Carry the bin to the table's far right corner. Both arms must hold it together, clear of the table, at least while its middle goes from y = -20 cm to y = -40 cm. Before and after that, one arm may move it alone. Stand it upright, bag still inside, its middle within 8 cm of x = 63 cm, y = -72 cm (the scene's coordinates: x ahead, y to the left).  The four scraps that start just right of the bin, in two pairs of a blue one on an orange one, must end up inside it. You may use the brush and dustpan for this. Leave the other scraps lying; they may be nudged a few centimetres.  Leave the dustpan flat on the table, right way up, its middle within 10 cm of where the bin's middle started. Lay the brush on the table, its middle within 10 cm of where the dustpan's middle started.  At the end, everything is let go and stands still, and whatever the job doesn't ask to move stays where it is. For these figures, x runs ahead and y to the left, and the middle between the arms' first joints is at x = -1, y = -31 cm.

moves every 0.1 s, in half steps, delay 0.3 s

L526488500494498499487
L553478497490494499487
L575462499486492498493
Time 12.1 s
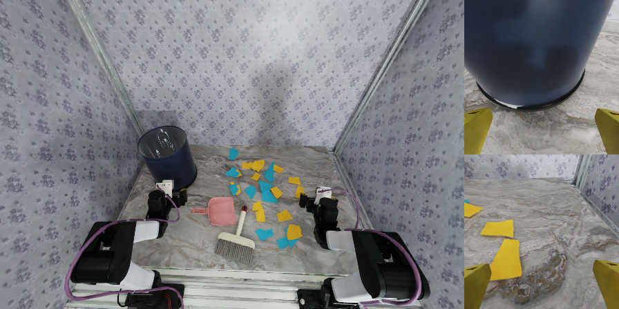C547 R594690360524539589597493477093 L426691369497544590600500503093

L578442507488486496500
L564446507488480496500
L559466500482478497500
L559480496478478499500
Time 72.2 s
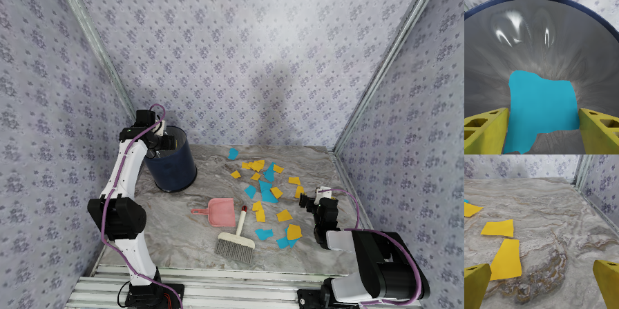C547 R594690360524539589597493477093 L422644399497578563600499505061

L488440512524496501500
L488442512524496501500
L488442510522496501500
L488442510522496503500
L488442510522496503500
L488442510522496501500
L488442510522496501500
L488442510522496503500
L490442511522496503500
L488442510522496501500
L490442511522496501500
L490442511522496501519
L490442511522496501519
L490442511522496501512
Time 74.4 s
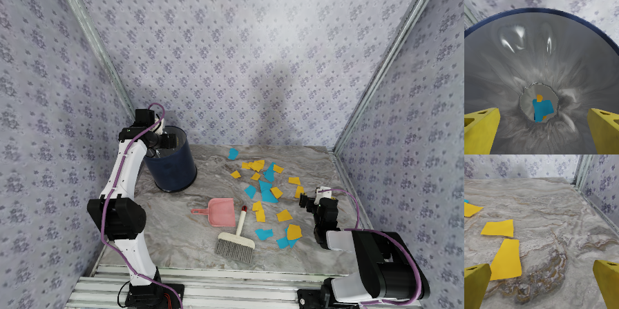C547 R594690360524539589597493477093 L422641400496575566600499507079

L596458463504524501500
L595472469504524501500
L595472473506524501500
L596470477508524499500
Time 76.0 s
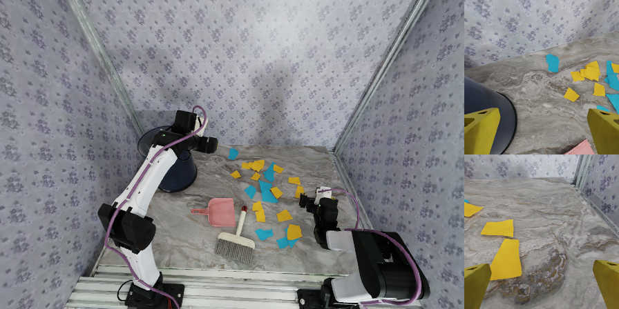C547 R594690360524539589597493477093 L471635393526567570594500466079

L574590519500538502500
L574588517500538502500
L572586516500538502500
L574588517500540502500
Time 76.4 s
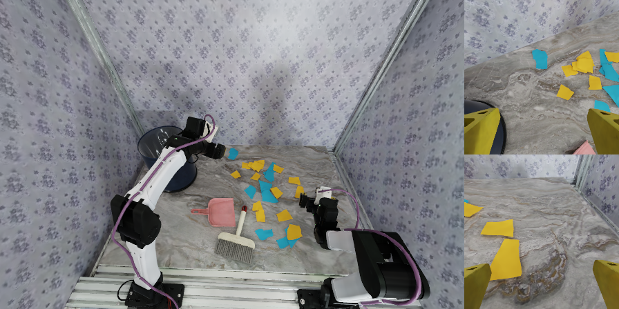C547 R594690360524539589597493477093 L479647396533570563589500454079

L573592512500540502500
L573592510500540502500
L572592508498540500500
L572592508498540500500
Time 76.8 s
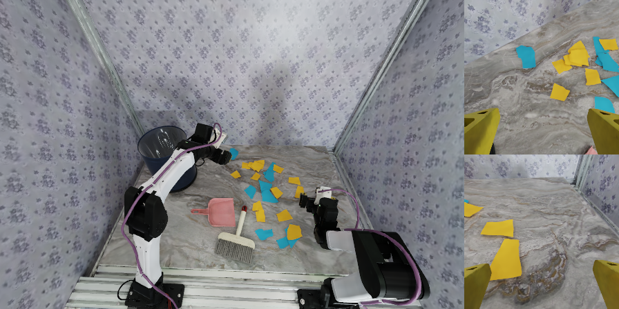C547 R594690360524539589597493477093 L486660399540572556582500442079

L570590508498538500500
L567582510502538498500
L567572512505538497500
L559572510507532495500
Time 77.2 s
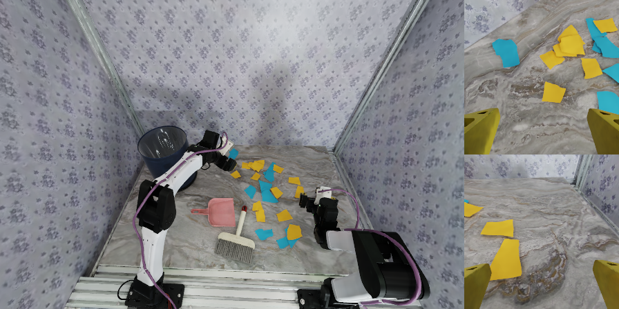C547 R594690360524539589597493477093 L493676400545576547573499432079

L553576508507524495500
L546582503507518495500
L541590498505516495500
L533594493503514496500
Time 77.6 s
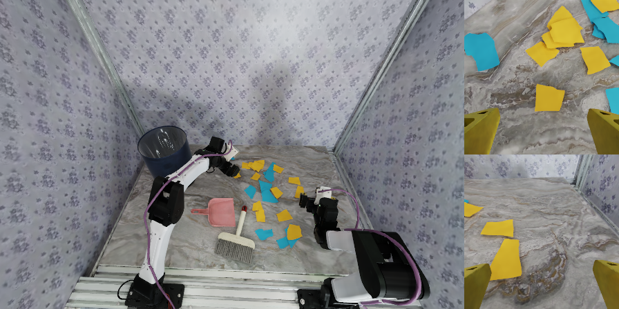C547 R594690360524539589597493477093 L498690403549577540565499424079

L529588492501512496500
L528574486499514496500
L529558482499514496500
L527548478499516496500
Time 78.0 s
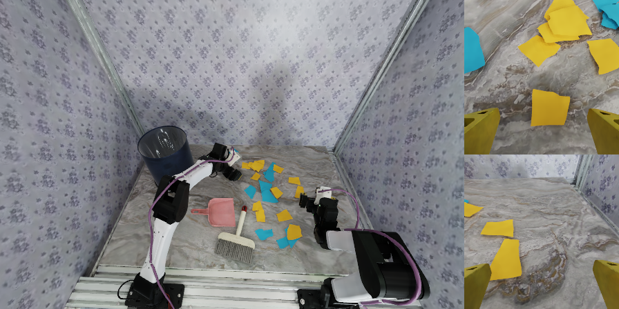C547 R594690360524539589597493477093 L500699404550576541563500423079

L528546474496516497500
L526548473496516497500
L524546473494516497500
L521534481496512497500
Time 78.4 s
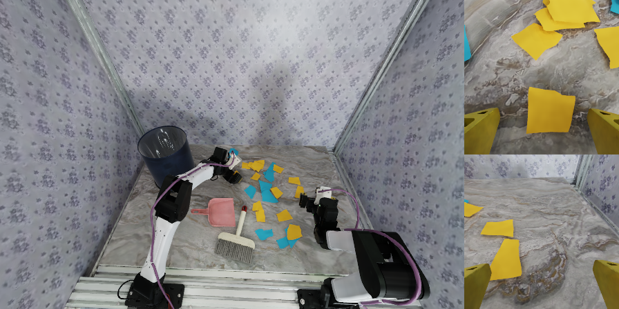C547 R594690360524539589597493477093 L501705403551576540562499422079

L518520488498510498500
L518518490500508498500
L518518488500508498500
L518518488500508498500
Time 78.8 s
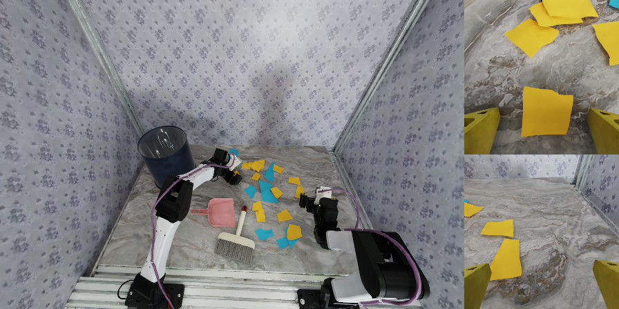C547 R594690360524539589597493477093 L501706403552576539562499421079

L518518488498508498500
L518520488498508498500
L518520486498508498500
L518520486498508498500
L518520486498508498500
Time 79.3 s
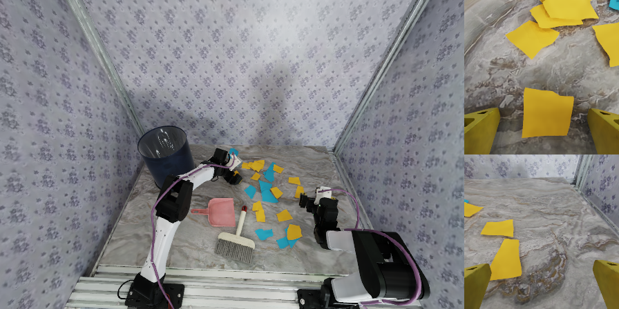C547 R594690360524539589597493477093 L502706403552576540561499421079

L518520488498508498500
L516520486498508498500
L516520486498508500500
L514522486498508500500
L514522486498508500500
L512522486496508499500
L512522488496508499500
L512522486496508499500
L512522486496508499500
L512522486496508499500
L512520488496508499500
L512520486496508499500
L512518488498508500500
L512514490498506500500
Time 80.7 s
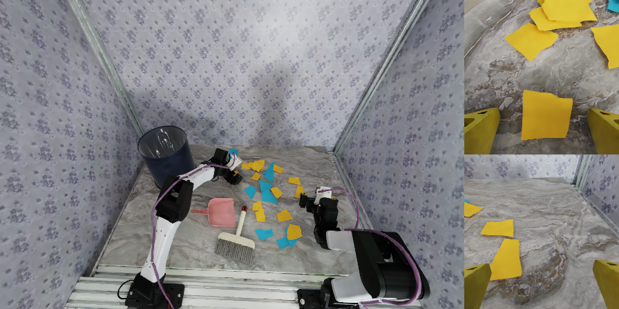C547 R594690360524539589597493477093 L502706403552575540561499421079

L510512489498506500500
L510512489498506500500
L509514491498506500500
L509512491498506500500
L509514491498506500495
L509512491498506500495
L509512491498506500492
L509512491498506500492
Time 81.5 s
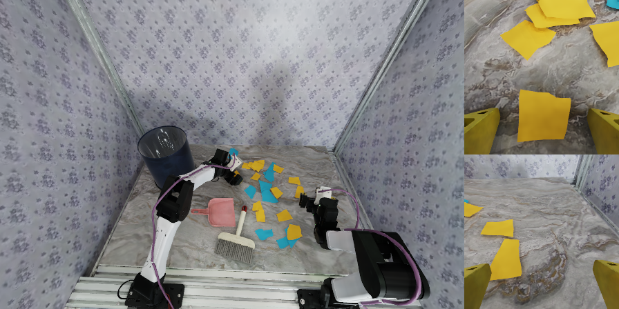C547 R594690360524539589597493477093 L503707403552576539561499420079

L509512491498506500492
L509512491498506500492
L507512491498504500492
L507512491498504500492
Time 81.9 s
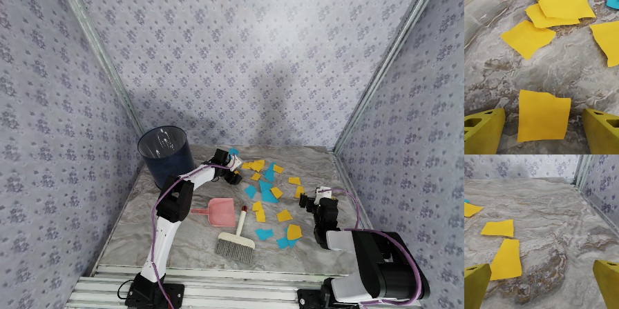C547 R594690360524539589597493477093 L503707403552576539560499420068

L505512493496502499492
L503512492496502499492
L501512494496500499492
L501512494496500499492
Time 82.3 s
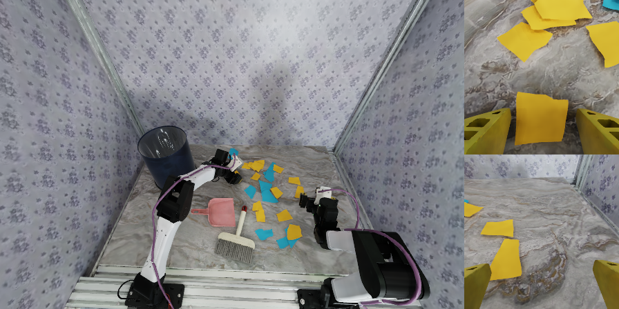C547 R594690360524539589597493477093 L503707403553575539559500419057

L499512494496500499492
L499512494496500501492
L499512494496500501492
L499512494496500501495
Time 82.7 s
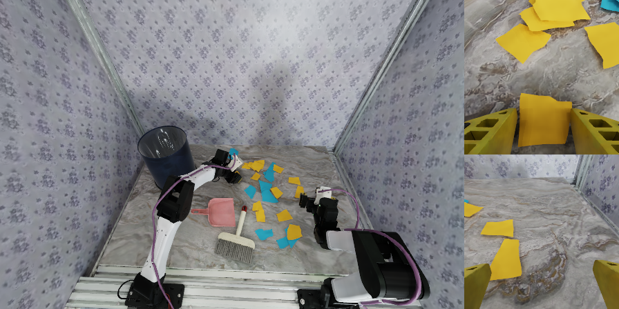C547 R594690360524539589597493477093 L504707403554575538559499419046

L499512494496500501495
L499512494496500501506
L499512494
L499512494
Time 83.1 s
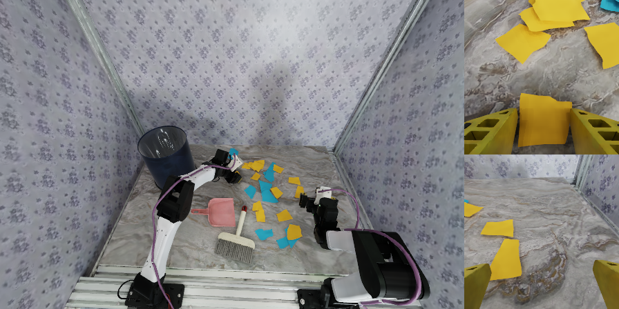C547 R594690360524539589597493477093 L504707403554575538558499419046

L499512494
L499512494
L499510494
L499510494
L499510494
L499510494
L499510494
L499510494
L497486493
L497462492
L490422488
L484382488
L471342488505490497500
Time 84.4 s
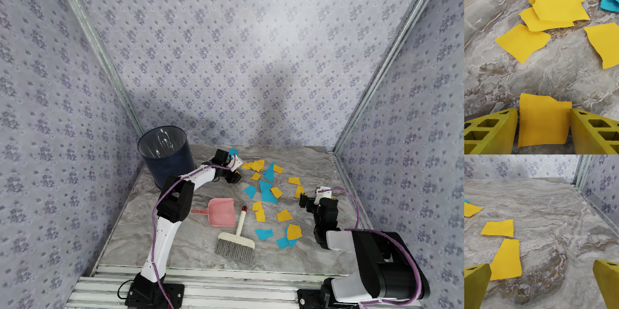C547 R594690360524539589597493477093 L504707402554575538558499419046

L474346496511488495500
L480352509517490492500
L472336510521480491500
L453326505521470491500
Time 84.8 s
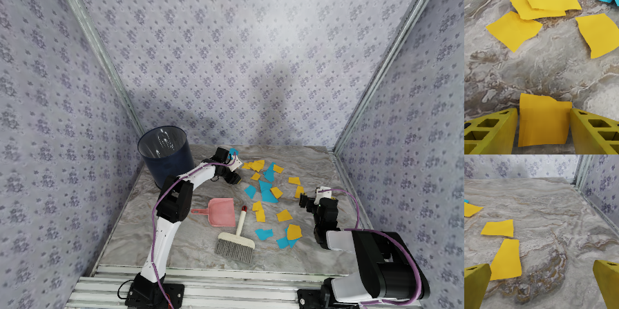C547 R594690360524539589597493477093 L503704398552579532558494419046

L455340506521472493500
L464358513521478493500
L452352511523472493500
L435342505521464493500
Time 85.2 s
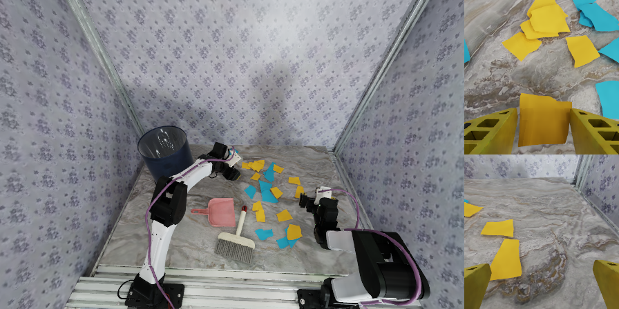C547 R594690360524539589597493477093 L501690396552577536563495422046

L437352505521468495500
L448360513523474493500
L440352510523470493500
L427340504521462493500
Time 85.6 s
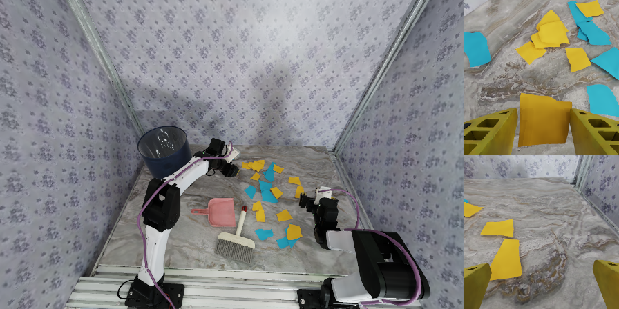C547 R594690360524539589597493477093 L498680395549576542569496427046

L431350504521466493500
L442358508523472493500
L437342505527470492500
L445366504523472493500
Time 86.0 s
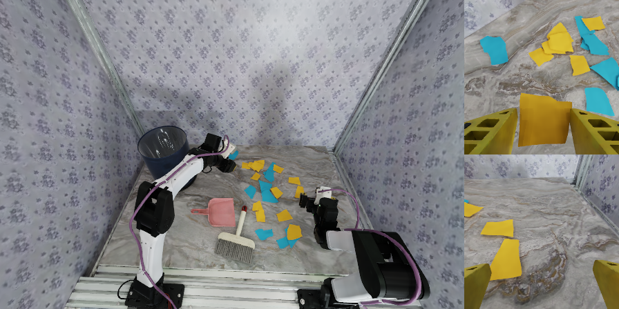C547 R594690360524539589597493477093 L493670395546575548575496434046

L431330502527466492500
L439338505529470492500
L447352506529476492500
L437336501529470492500
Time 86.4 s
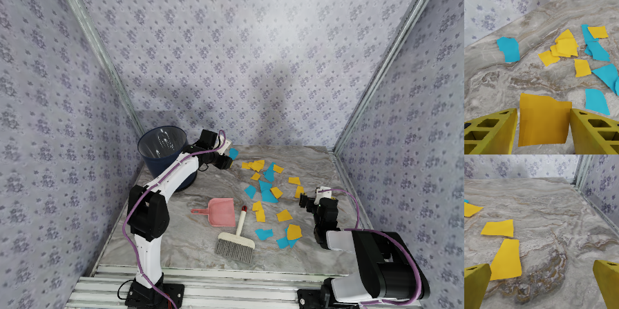C547 R594690360524539589597493477093 L490665394543574551579496439046

L443356500525472494500
L447364503525476494500
L428342496527468492500
L432356496527472492500
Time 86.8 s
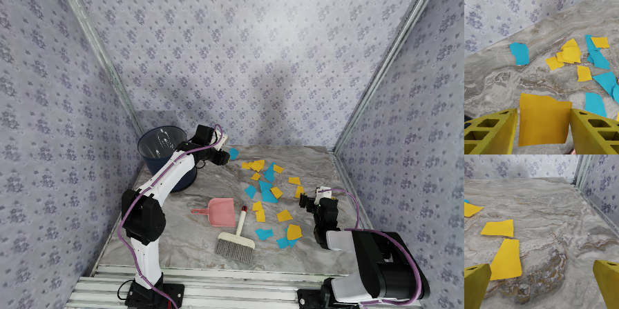C547 R594690360524539589597493477093 L486656394539572557584498445046

L440362497527474492500
L426340491532468490500
L435352491529472492500
L441364491529476492500
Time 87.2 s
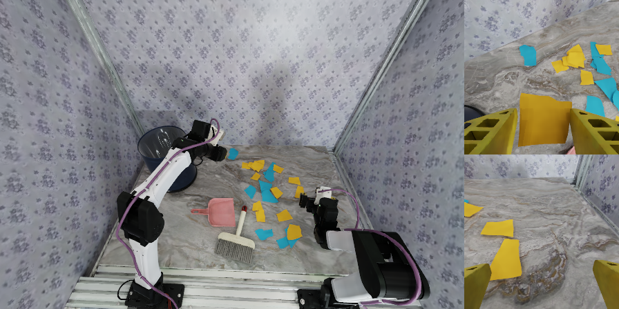C547 R594690360524539589597493477093 L483650394537572559586497450046

L411354489527468494500
L419368490525470494500
L428376492525474494500
L409364485527468496500
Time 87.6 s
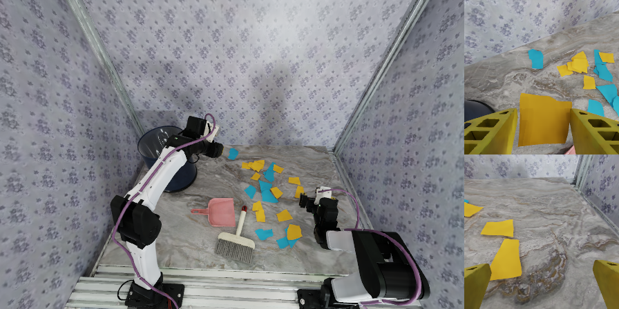C547 R594690360524539589597493477093 L479644394534570563590497456046

L424372483525472495500
L429374486527474496500
L416382482525472495500
L398390481523470497500
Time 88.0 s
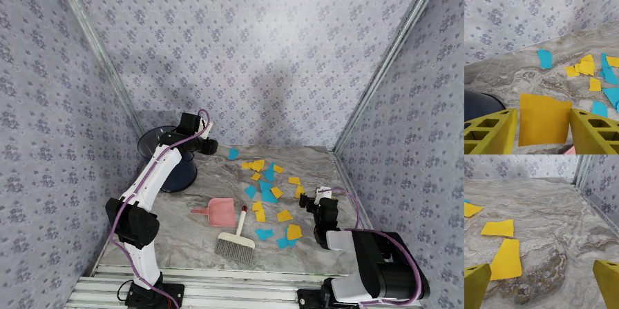C547 R594690360524539589597493477093 L472639394528570566593497463046

L404390482523472497500
L396384481525470497500
L424386479525476497500
L412392477524474499500
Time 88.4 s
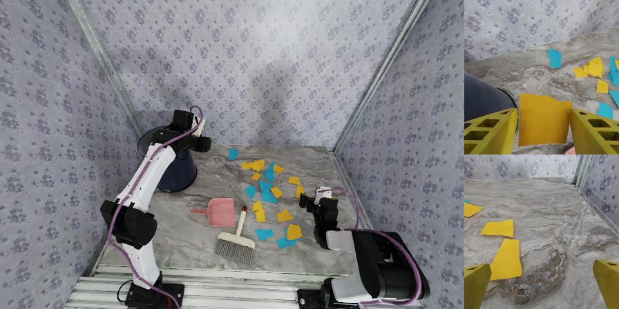C547 R594690360524539589597493477093 L463637395523571567596497471046

L394396479522468499500
L376400480522464501500
L398400479522470501500
L432398478524478501500
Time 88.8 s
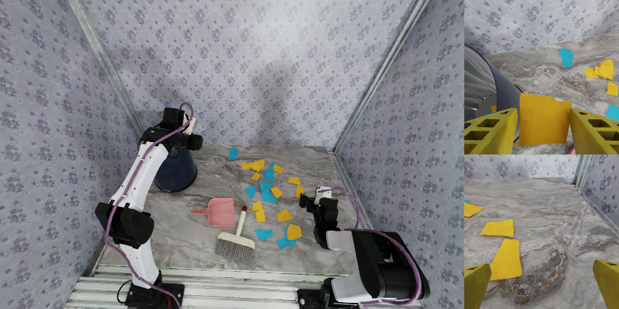C547 R594690360524539589597493477093 L455636395518572567597497477046

L432402482526478502500
L411408489526474502500
L387414496526470502500
L382428507524468503500
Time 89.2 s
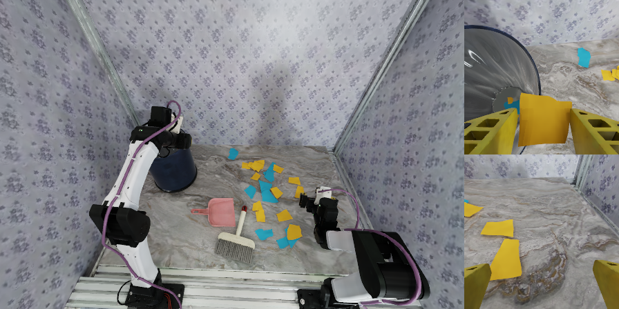C547 R594690360524539589597493477093 L445635395512573568599497485046

L399440514524472503500
L421448519523476505500
L432456525521478505500
L442466524518480505500
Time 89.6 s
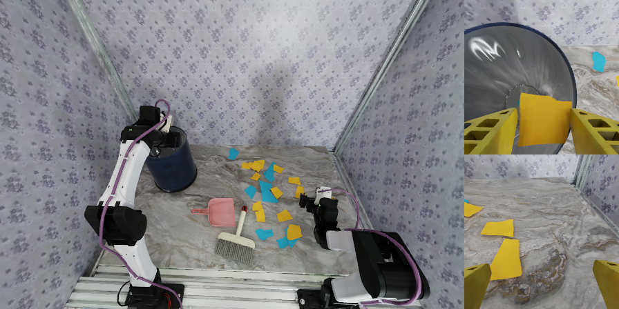C547 R594690360524539589597493477093 L432635396505573569600497495046

L449472519516482504500
L454464514518482505500
L458456510520484505500
L458458510517484507500
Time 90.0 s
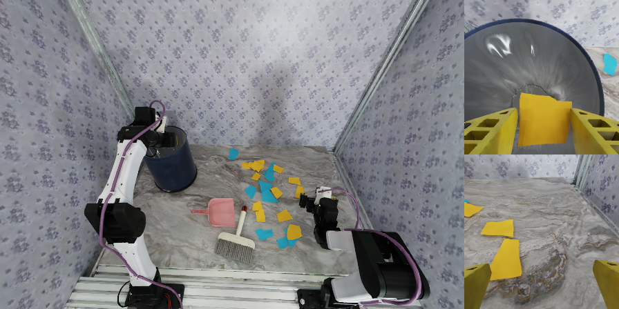C547 R594690360524539589597493477093 L427638398502574567600497499046

L456464510515484506500
L456468510513482506500
L456468508513482506500
L457460506515484506500
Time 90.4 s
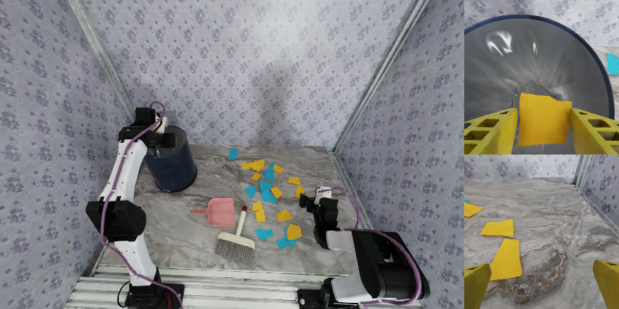C547 R594690360524539589597493477093 L426640399502574567600497500046

L459452504518484505500
L461450503518484505500
L463450503518486505500
L463450503517486507500
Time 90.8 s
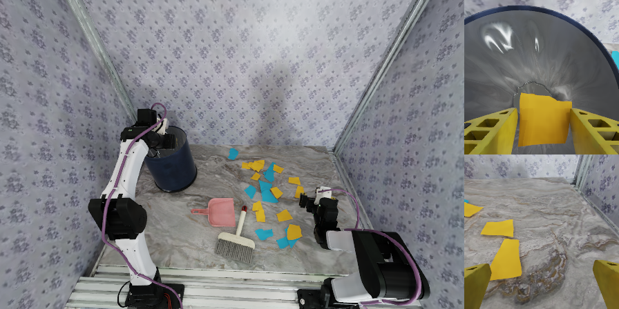C547 R594690360524539589597493477093 L425643400501576565600497502046

L463450503517486507500
L463450503517486507500
L465450503517486507500
L463450503517486507500
L469450504518488505500
L473450504518490505500
L477450503518490503500
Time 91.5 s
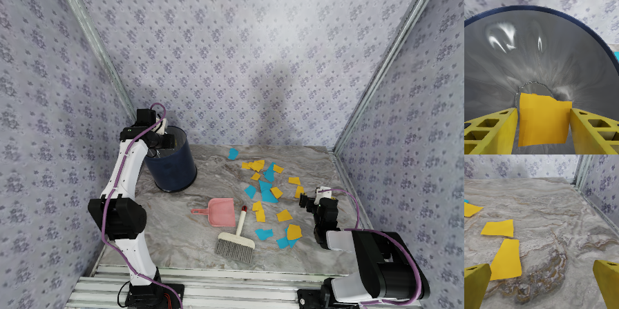C547 R594690360524539589597493477093 L424643400499576565600498503046

L477450503518490503500
L477450503518490503500
L477452503518490505500
L477452503518492505500
L480454501516492504500
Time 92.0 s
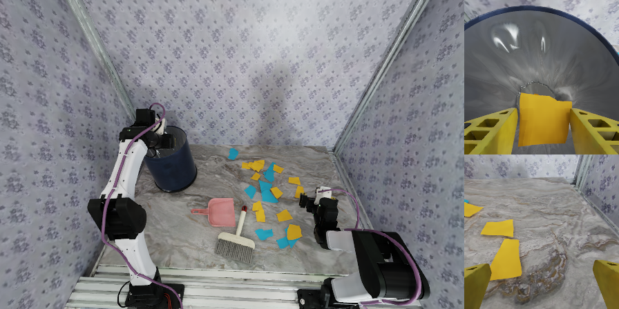C547 R594690360524539589597493477093 L423642400499576565600498504046

L484458498514494502500
L486458496512494502500
L486458496512494502500
L486458496512494502500
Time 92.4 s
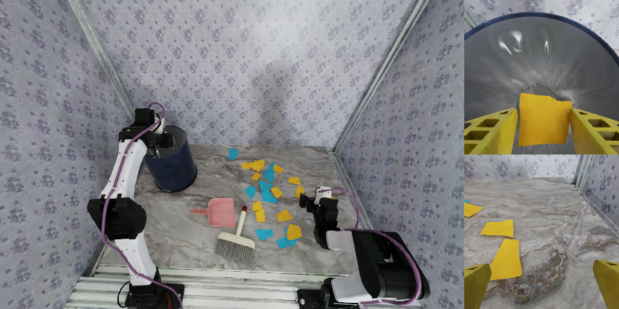C547 R594690360524539589597493477093 L422642401497574567600499505046

L486458496512494502500
L486458496512494502500
L488460496512496504500
L490460497512496504500
L492460497512496502500
L492460497512498502500
L492458497512498502500
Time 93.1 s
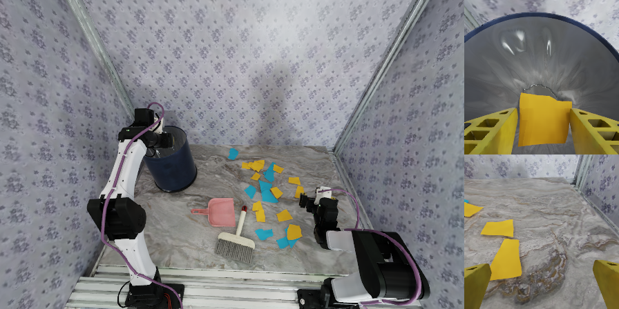C547 R594690360524539589597493477093 L421642401497574567600499507046

L492460497512498502525
L492460497512498502525
L494460497512498502515
L494460497512498502500
